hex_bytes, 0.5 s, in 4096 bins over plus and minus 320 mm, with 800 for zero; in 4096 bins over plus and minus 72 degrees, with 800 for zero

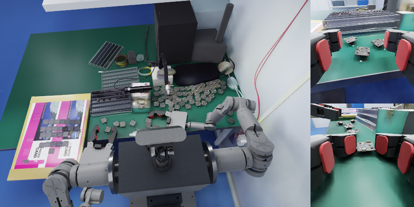R -89 1261 581, -94 23 23, 24 1 97, 18. L -374 1225 510, 8 25 97, 99 6 -10, 106. Camera 1284, -2 87 50, 100 2 0

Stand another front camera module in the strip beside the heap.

9437EA7B4802801802EBD800800800800800800000
